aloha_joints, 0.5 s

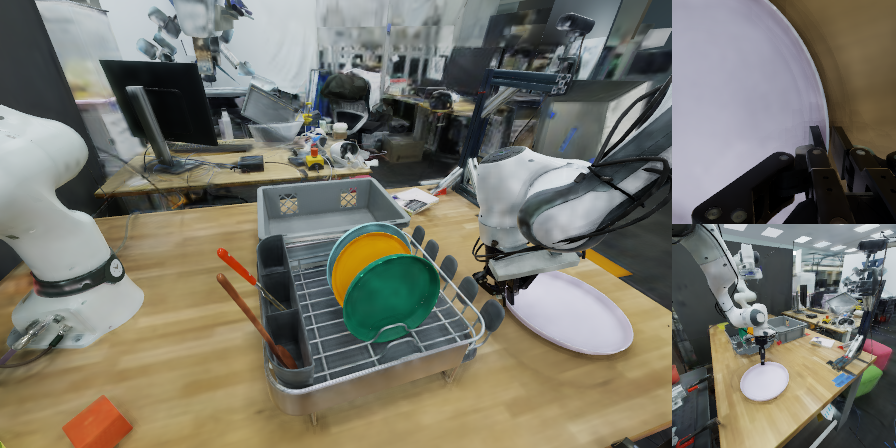R joints 1 33 12 -123 -29 138 53, 475 81 22, -20 -26 -95, 27 91 -31, 13. Camera 180 578 496, 80 -24 -54, -28 -96 2
[0.022, 0.575, 0.204, -2.149, -0.498, 2.401, 0.916, 0.14]

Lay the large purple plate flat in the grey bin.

[0.011, 0.522, 0.219, -2.171, -0.475, 2.372, 0.896, 0.00]
